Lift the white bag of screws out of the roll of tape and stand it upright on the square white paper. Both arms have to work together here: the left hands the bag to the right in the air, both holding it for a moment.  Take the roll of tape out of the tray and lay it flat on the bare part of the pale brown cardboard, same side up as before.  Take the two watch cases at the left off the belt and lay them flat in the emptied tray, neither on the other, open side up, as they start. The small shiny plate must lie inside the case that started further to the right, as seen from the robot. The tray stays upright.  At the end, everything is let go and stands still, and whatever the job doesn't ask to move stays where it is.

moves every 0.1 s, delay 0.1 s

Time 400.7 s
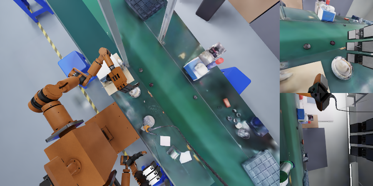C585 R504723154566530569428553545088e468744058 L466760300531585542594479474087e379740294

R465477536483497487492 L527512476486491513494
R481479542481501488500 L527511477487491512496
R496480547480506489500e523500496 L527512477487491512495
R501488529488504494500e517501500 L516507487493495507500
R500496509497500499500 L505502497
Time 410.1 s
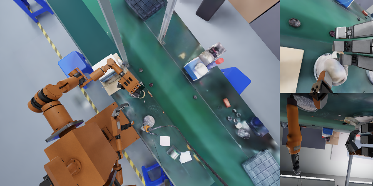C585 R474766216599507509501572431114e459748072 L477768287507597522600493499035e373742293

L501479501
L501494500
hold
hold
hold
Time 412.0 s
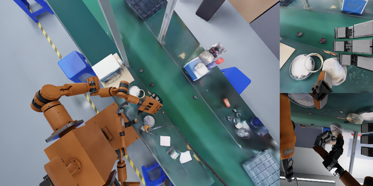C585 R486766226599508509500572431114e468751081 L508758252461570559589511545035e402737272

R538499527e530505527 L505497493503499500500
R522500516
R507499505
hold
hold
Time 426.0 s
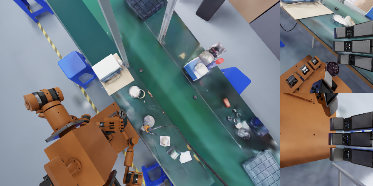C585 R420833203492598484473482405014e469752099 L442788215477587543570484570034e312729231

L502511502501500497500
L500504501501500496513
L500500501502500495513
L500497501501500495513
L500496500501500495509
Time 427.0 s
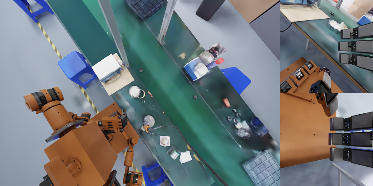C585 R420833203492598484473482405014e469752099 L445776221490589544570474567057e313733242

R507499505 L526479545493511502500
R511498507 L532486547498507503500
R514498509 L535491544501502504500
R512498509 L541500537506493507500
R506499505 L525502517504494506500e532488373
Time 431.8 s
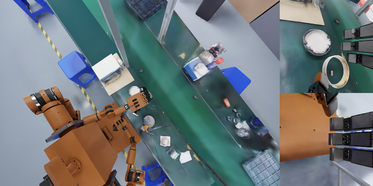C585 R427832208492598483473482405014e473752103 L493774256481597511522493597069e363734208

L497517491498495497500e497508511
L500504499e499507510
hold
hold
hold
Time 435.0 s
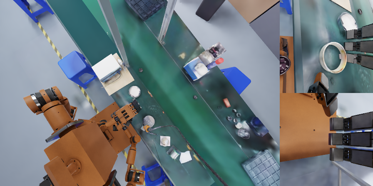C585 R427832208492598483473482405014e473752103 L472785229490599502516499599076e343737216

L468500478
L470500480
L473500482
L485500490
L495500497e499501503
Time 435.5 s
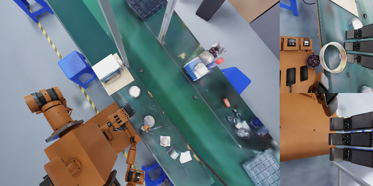C585 R427832208492598483473482405014e473752103 L458786219489599502516499599076e335734216

Le502503504
hold
hold
hold
R502499501 L502499501500500500514
R504498502 L503498502500500500514
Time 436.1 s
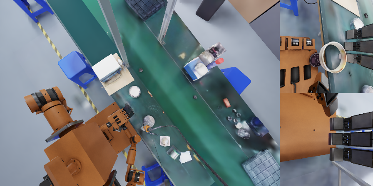C585 R427832208492598483473482405014e473752103 L458786220489599502516500599086e332735219

R504499502 L493496509501507503500
R503500502 L483494517503515505500
R501500502 L478495519503519506500
L478495518503519506500
L488498510501511503500
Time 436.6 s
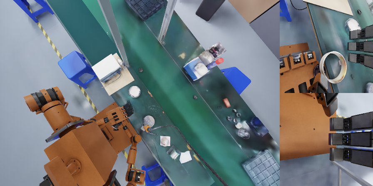C585 R428832209492598483473482405014e474752104 L451782227483598510539498592089e323736230

L497502502500504500500e497503516
L502502500501501498491e504505510
L504501500501500497491
L502501500501500499491
L501501500500500500488
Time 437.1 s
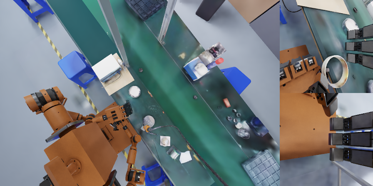C585 R428832209492598483473482405014e474752104 L452783229486598511542496591068e319737237

hold
hold
hold
hold
hold
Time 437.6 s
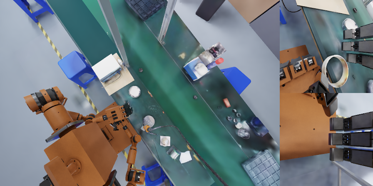C585 R428832209492598483473482405014e474752104 L451783228486598511542496591070e319736237

L500495500499500501500
L500490500498500503500
L493493494
L487497489
L484498488
L484499488
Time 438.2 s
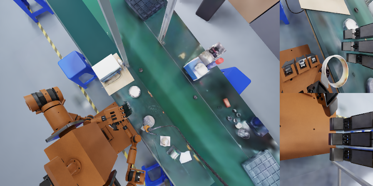C585 R428832209492598483473482405014e474752104 L447780225483598509542499591070e316734235

L484499487
L484499487
L491499493
L497500498
hold
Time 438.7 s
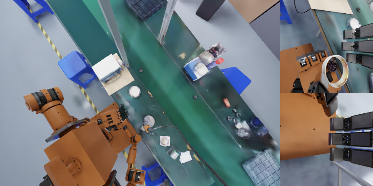C585 R428832209492598483473482405014e474752104 L442780220483598509542499591070e313731234

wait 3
L502501499
L503503498
L503503497
L503503497
L502502498
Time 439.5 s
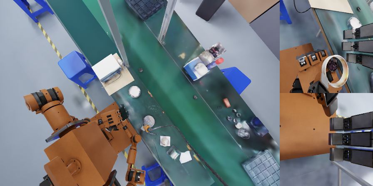C585 R428832209492598483473482405014e474752104 L442781219483598509542499591070e314732234

hold
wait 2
R500499500
R500498500
R500497499
R500496499
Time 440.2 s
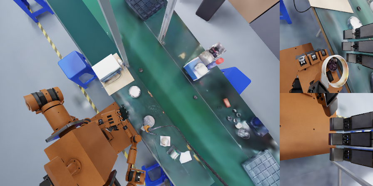C585 R429831209492598484473482405014e474752104 L443782219483598510542499591070e314732234

R500495500
R500495500
R500495500
R500495499
R500497500
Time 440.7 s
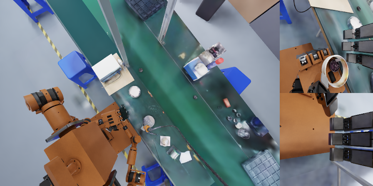C585 R429828209491598484473482405014e474752102 L443782219483598510542499591070e314732234

hold
hold
hold
hold
L499500498
L498500497
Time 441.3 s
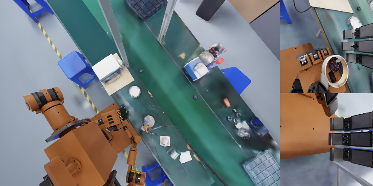C585 R429828209492598484473482405014e475752101 L443781219483598510542499591070e314732233

L497500496
L498500496
L498500495
L498500496
L499500498
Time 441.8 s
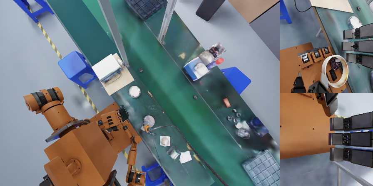C585 R429828209492598484473482405014e475752101 L442781217483598510542498591070e314732233

L499500499
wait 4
R501499500 L504499505
R501497500 L507498510500499500500
R501496501 L508498511
R502496502 L508498511
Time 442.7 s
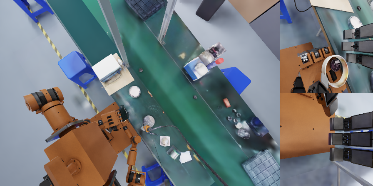C585 R429827209491598484473482405014e475753101 L443781219483598509542499591070e315732233

R503498502 L509499510
R504499502 L510499511
R503499501 L511499511
L513500510
L513501509
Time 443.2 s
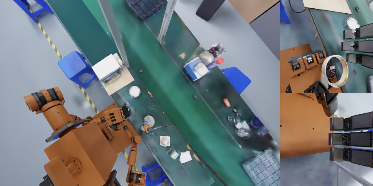C585 R430826210491598483473482406014e475753101 L449781225483598509542499591070e317734233

L514501509500501500500
L514501510
L515501511500502500500
R499503499 L517502512500503500500e512511513
R498506499 L518502514500504500500e513512515
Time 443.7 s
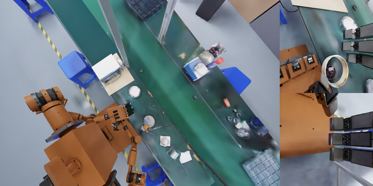C585 R430827210492598484473482405014e475752101 L458781231483598509545499589070e323738236

R497507498 L519501514500504500500
R497507498 L519501514500504500500
R498504499 L508491506
L496482498
L495489495
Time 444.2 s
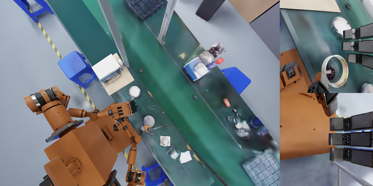C585 R429830208492598483473481405014e474752102 L462778235484598511549499587070e326740239

L498498498
hold
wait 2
L500489520
L500477540500502500500
R500502495500500500517 L498482552500504499500
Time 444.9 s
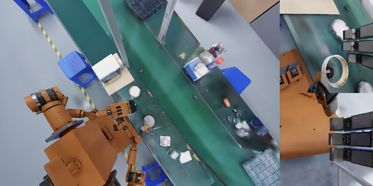C585 R429830209492598483473481405014e474752101 L462772243484598511549499587070e323739243

R500503490500500500517 L495493555500505499500
R500504487500500500525 L495498558501505498500
R500504486500500500520 L495497558501505496500
R499504486499500500526 L495497560501505497500
R500504486499500500518 L495498563502504499500
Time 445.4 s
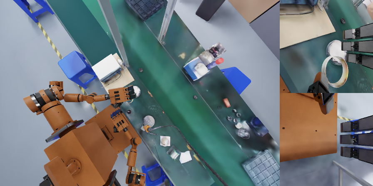C585 R429831203492598483473481405066e474753098 L459770271490599511557497582070e319735275

R500504487500500500527 L496500561502505502500
R500504487500500500519 L496502562502505504500
R500502492500500500506 L495503562502505504500
R500501497 L495503563502504502500
L496506562503505500500
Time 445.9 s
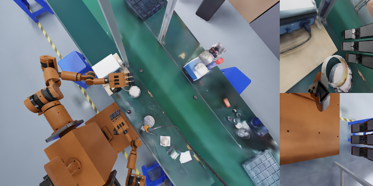C585 R429833198492598483473481406092e474753094 L456771301487599510564501577070e323714314

L496508560504505500500
L498516539504503500500
L501520521e525486515
L502519506
L502512500
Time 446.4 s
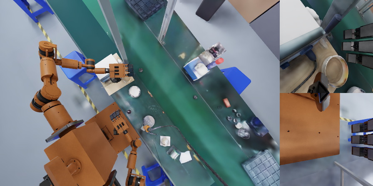C585 R429833198492598483473481406091e474753094 L454781317486598513567499574070e331698328

L501505500
hold
hold
hold
L500500500500500500511
L500499500500500500511
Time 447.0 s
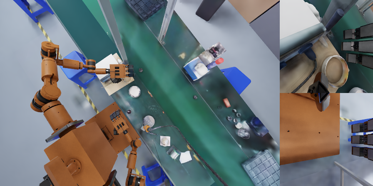C585 R429833198492598483473481406091e474753094 L454782317487598514567498574077e333699328

L500499500500500500512
L500499500500500500509
L500491500500500500505e504488506
L500482500e502482507
L516478508504500500500
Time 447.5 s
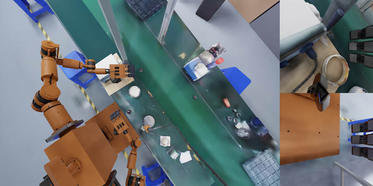C585 R429833198492598483473481406091e474753094 L454779317487598513567499574092e335697330

L528480514507501501500
L540489518509501502500
L547497521511501503500
L548500520511501503500
L548499521512501502500
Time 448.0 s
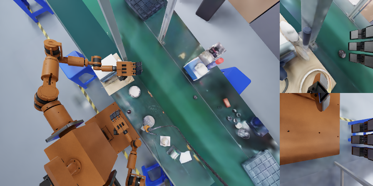C585 R429833198492598483473481406091e474753094 L474774327483594530569490572092e346698332

L545500520512501502475e544502503
L542501518511501502475e545497503
L530509512506501501500
L519517506503501500494
L508512503
